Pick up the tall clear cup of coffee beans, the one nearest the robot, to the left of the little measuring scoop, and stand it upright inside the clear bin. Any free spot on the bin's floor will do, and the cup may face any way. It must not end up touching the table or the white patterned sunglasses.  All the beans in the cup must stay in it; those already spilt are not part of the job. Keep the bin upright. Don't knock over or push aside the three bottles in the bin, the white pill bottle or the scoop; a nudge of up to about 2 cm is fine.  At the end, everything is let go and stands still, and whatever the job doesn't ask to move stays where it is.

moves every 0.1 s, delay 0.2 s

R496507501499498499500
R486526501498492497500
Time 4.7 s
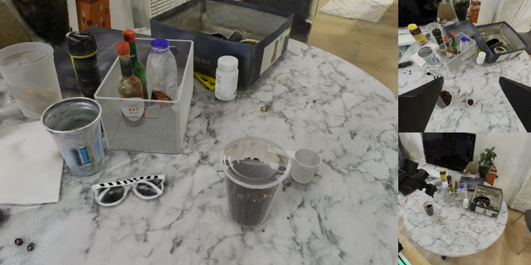C541 R540516348450567555574500567086

R475551499496486495500
R470573495494480494500
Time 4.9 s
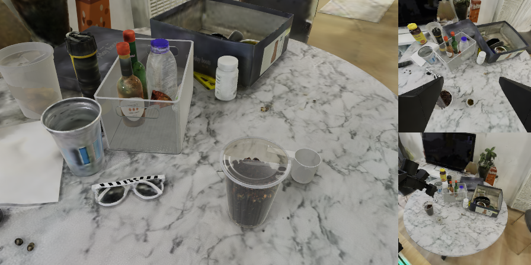C541 R539518348449568554573500568086

R472583487493477495500
R478585479493476495500
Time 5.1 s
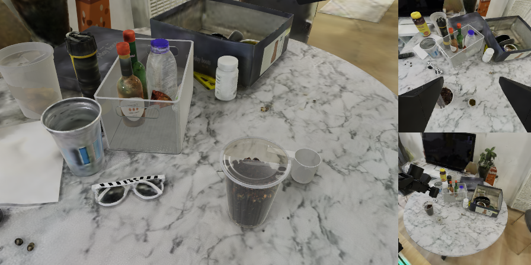C541 R533530347447571545565500576086

R486576474494478496500
R492559474495482498500
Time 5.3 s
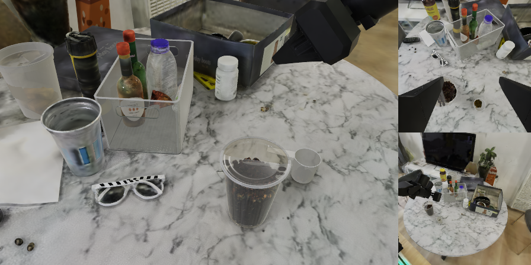C541 R529547344443575532552503586086

R497536482496489499500
R499514493498496500500
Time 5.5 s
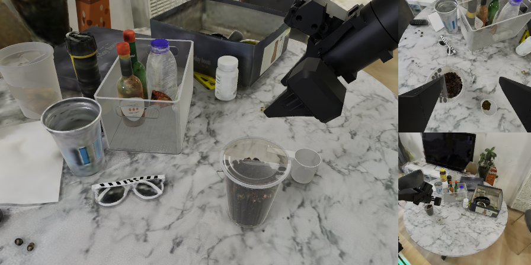C541 R526562339441578521539505592086

R499502499
hold
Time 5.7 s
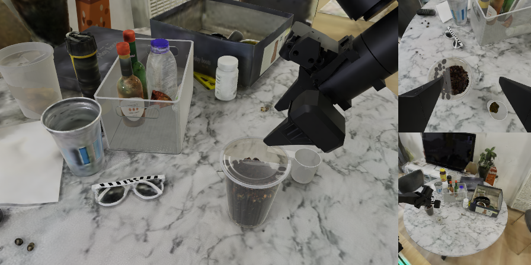C541 R526568335440578515533507594086

hold
hold
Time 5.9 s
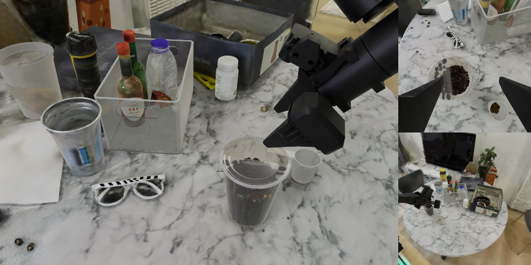C541 R526568335439578515532507594086

R499503501500500500460
R498505500500500500460
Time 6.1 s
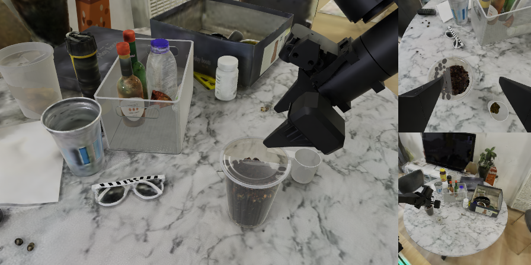C541 R526568335439578515532507594086

R497508501500500500460
R496509502500500500477
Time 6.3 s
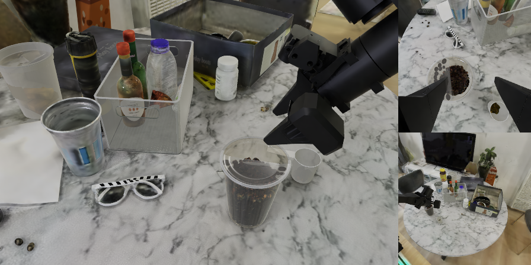C541 R526568336439578515532507594061

R495512502
R495512502
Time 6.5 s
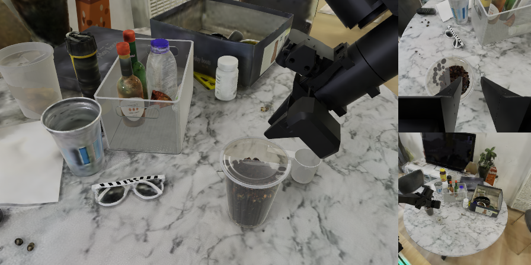C541 R525570336439578514532507594028

R495513502
R495512502
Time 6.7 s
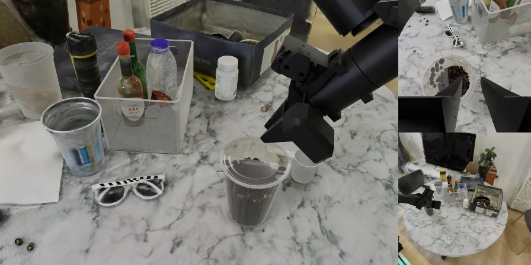C541 R524572336439578514532508594028

R496512502
R496511503
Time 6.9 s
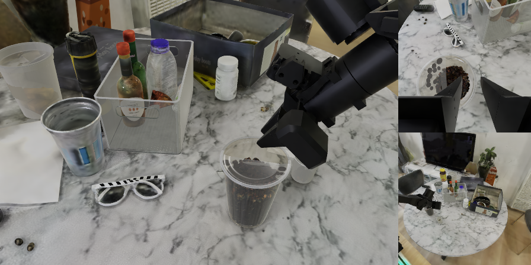C541 R523575336439578514532508594028

R497510502500500500494
R497508501500500500494
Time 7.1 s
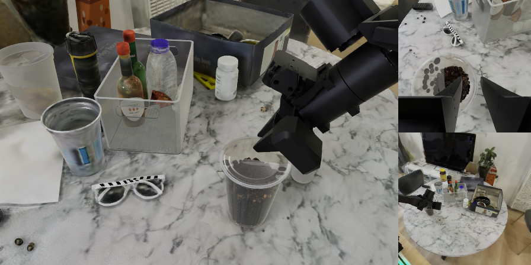C541 R522577336439578514532508594028

R498505501500500500478
R499502501500500500480
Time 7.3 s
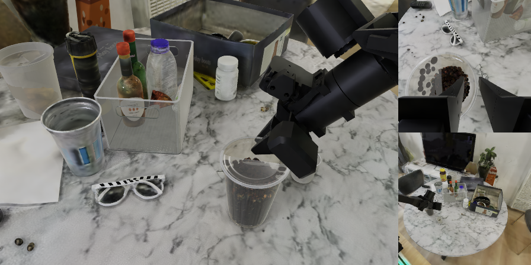C541 R522579337439578514532508594021

R500500500501500500492
R500500501501500500495
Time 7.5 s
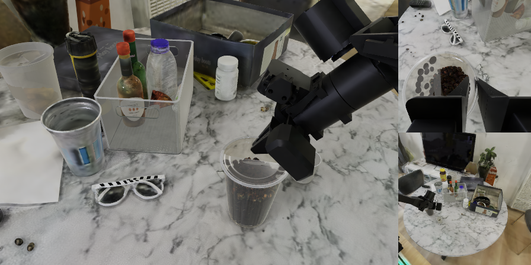C541 R521580337439578514532508594006

hold
hold
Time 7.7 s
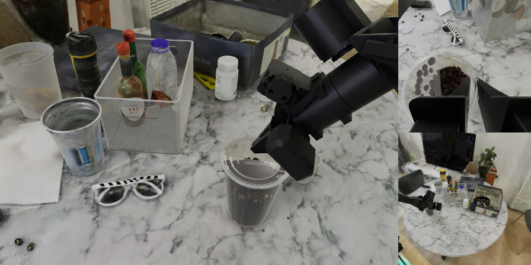C541 R521580337439578514532508595005

R500490501
R499480502
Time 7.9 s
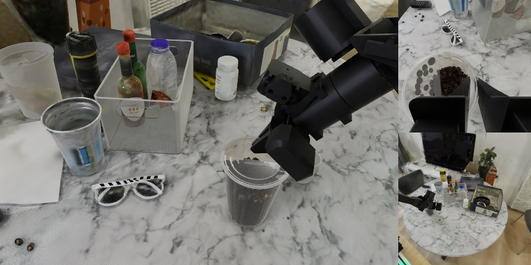C541 R521580337439578514532507595005

R494467507
R489459512501500502496
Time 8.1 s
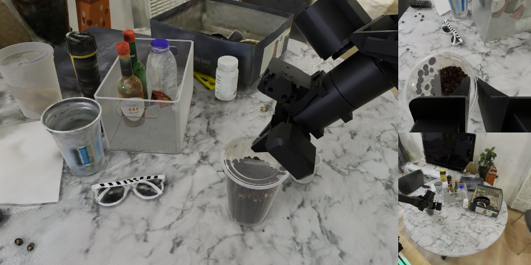C541 R521578337440579514532507594004

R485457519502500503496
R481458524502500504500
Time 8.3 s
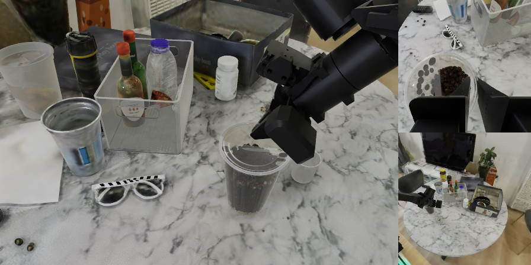C541 R520572339440579514532507594004

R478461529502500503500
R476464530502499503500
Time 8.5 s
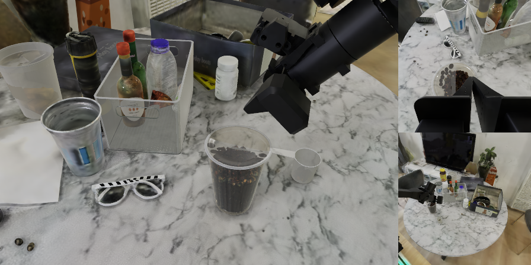C541 R516563343438577516532507594000

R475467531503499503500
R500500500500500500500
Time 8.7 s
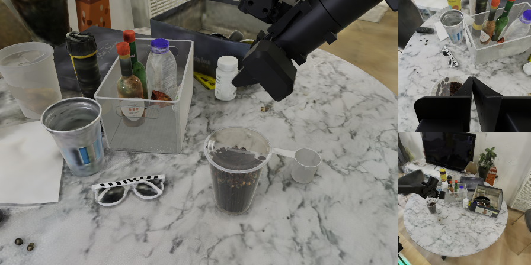C541 R512556349436575516532507595000

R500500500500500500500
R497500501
